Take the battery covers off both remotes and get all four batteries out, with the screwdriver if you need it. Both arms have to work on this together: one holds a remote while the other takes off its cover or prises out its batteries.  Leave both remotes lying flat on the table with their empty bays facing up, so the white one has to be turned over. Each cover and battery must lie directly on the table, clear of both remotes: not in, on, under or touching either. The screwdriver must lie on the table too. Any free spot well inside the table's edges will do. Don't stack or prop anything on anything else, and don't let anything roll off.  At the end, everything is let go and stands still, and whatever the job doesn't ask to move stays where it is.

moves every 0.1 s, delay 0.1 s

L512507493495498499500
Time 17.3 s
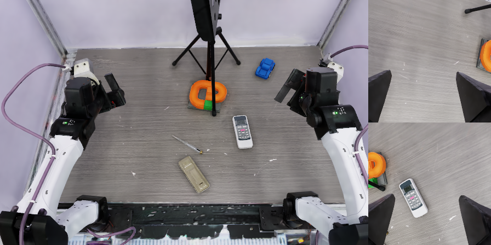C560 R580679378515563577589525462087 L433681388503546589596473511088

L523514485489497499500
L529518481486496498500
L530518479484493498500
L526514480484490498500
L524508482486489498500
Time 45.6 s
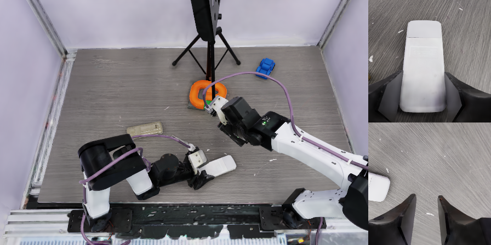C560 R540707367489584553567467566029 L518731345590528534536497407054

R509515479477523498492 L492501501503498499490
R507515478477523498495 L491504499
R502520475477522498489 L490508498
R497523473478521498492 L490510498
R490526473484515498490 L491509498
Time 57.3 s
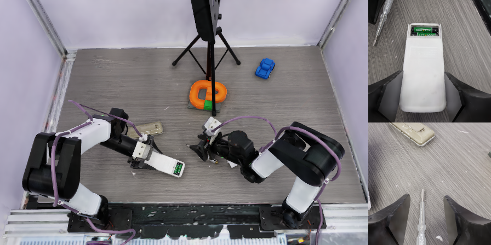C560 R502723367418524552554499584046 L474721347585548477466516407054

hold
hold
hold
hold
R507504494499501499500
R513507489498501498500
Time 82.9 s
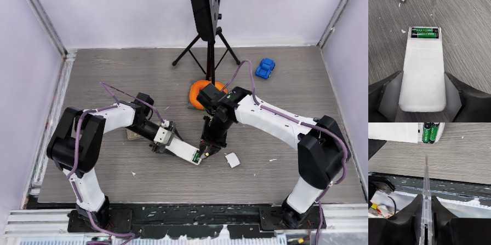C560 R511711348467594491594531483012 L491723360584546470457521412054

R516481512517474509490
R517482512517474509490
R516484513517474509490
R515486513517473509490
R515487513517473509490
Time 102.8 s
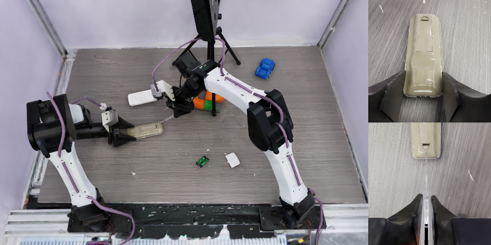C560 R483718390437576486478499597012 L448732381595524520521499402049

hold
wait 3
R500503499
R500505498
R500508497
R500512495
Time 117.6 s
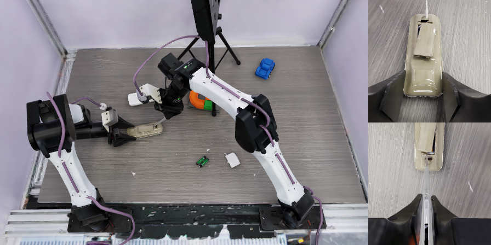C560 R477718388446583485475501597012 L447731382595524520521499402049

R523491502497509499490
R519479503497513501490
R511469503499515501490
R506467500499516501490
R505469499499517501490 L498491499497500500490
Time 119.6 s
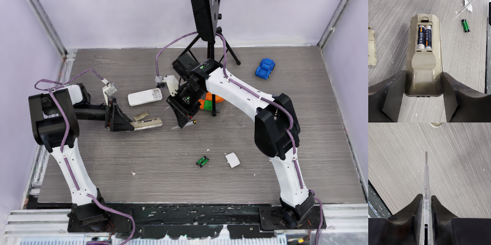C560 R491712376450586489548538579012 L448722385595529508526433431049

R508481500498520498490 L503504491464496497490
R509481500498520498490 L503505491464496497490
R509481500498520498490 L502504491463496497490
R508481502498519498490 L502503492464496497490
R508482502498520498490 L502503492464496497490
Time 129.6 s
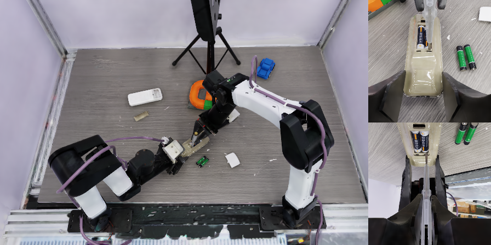C560 R504713360458589481564514424012 L494725359574526562560514421049

R501502503 L499504500
R501502503 L499505499
R501502503 L499505499
R501502502 L499505499
R501502502 L499505500
R501503502 L499505500
R501502502 L499505499
R501502501 L499505499
R501502501 L499505499
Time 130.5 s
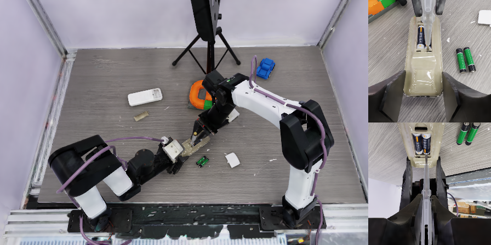C560 R504713360458589482563514424012 L494725359575526561560514421049

R500502500 L499504500
R501502500 L499503500
L499502500
hold
hold
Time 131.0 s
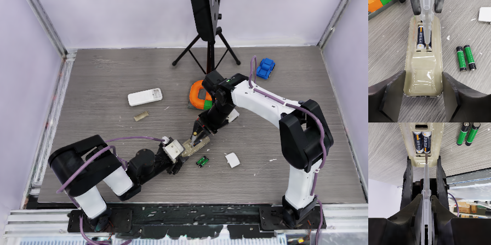C560 R504713360458589482563514424012 L494725359574527561560514421049

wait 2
R501504500
R501508501501500498490
R501508500
R501507500
R499505498505501493490
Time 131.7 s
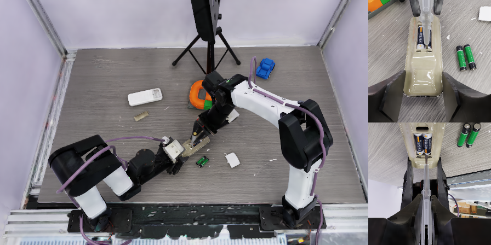C560 R504714361458589482563514424012 L494726359574527561560514421049

R497504497509503488490
R494503495513503483490
R494500495515504482490 L500498501
R498495499513504486490 L502493502502500498490
R499492500513504487490 L503490502503500497490
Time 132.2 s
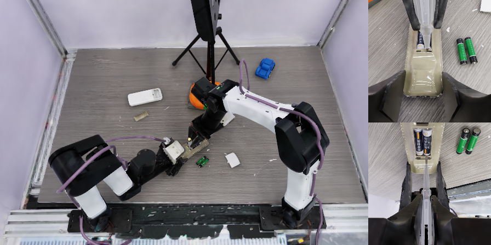C560 R501718358472596492564512424012 L493728358573532560559513421049

R499491500513504487490 L503489502503500496490
R499491500513504488490 L503489503503500496490
R499491500513504487490 L503489503503500496490
R499492500514504486490 L503490502503500496490
R499492500513503487490 L503490502503500497490
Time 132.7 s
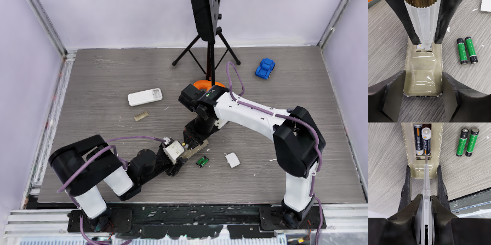C560 R499717357485599504563513424012 L493728359573530561560514421049

R500494501509502491490 L502493501
R502496502505502494490 L500497500
R503497503503502496490
R503498503502501497490
R503499502502501497490 L499502499
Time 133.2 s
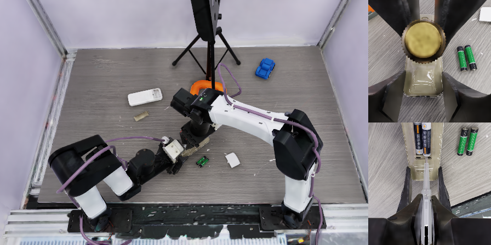C560 R498716357490599510563514423012 L494725360574527562560514422049

R503499502502500497490 L499502499
R504499502502500497490 L499503499
R504500502502500497490 L499504499
R503501502 L499505498
R503502501 L499505498
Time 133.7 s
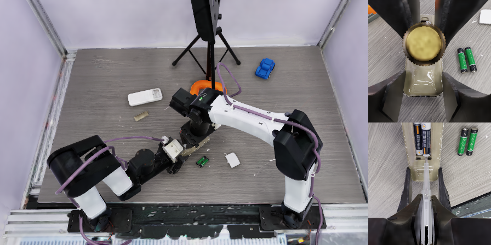C560 R499715357492599512563514424012 L494725360574526562561514422049

L499505498
L499505499
L499504499
L499504499
L499504499
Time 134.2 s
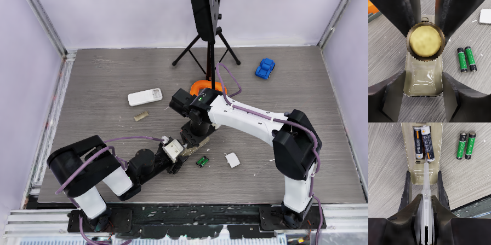C560 R499716357494599513563514424012 L494725360574526562561514422049

L499504499
L500504499
L499504499
L499504499
L499504499
L500504499
L500504499
L500504499
L499503499
L499503500
L499503500
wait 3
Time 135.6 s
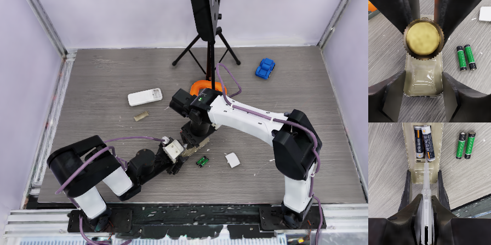C560 R499716357494599512563514423012 L494725359574528561560514421049

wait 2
R499492499498500503490
R499486498496499506490
R502480499492498511490
R506474501489497515490
R511469505487496519490
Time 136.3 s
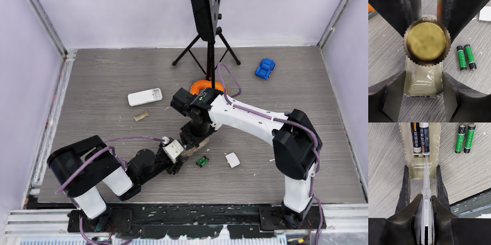C560 R499715356488599505562512422012 L494725359574528561560514421049

R513467505486494522490
R516472508488493520490
R517478509489492518490
R512483505493493513490
R510487505494493511490
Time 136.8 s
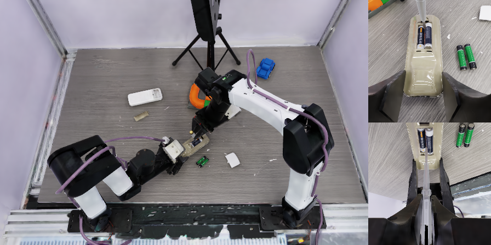C560 R507709363469595491560512421012 L494726359574528561560514421049

R508489506496494509490
R508491509496494509490
R507492512497496507490
R505495512498496506490
R502496508498496506490
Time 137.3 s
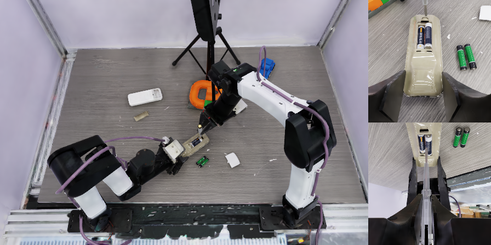C560 R510708366463592485561512422012 L494726359574528561560514421049

R502496507498496506490
R502497508499497505490
R503497509499498505490
R502497509499498505490
R500495508500498505490
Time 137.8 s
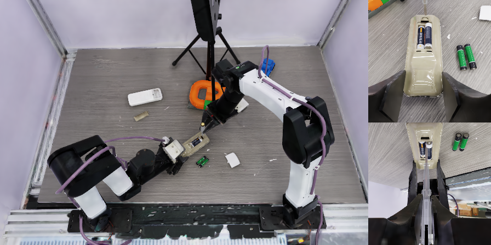C560 R512709368461590482562512423012 L494726359574528561560514421049

R499495506500498504490
R498493505500498504490
R497493505501498503490
R497493505501499503490
R498493504500499503490
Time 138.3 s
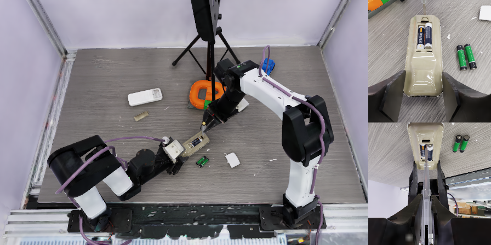C560 R512710368460590482563513423012 L494726359574528561560514421049

R499495503
R500497502
hold
hold
hold
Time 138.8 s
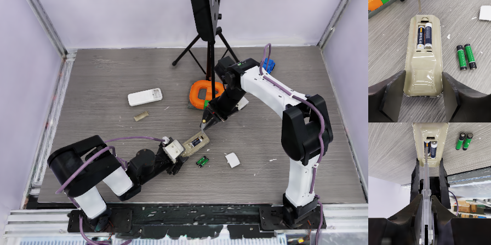C560 R512708369458589481563514424012 L494726359574528561560514421049

hold
hold
R500502501498500503490
R500505502496499506490
R500507502495499507490
R501509502495498509490
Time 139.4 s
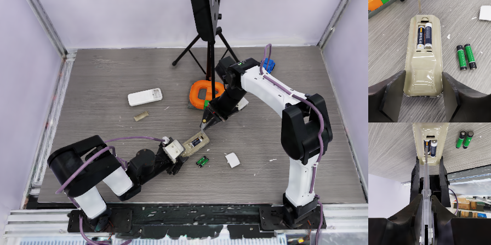C560 R512709370455587478563513423012 L494726359574528561560514421049

R500509500494498510490
R499508499495498510490
R499508498496498507490
R499506497498498505490
R498504496499499503490
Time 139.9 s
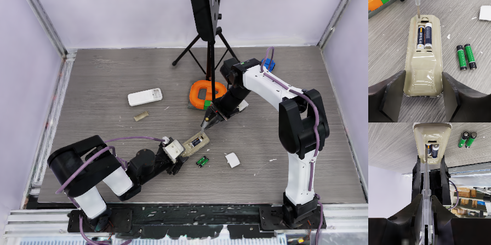C560 R512711371448581473563515423012 L494726359574528561560514421049

R499504497
R500505497
R500504497
R500502499
hold
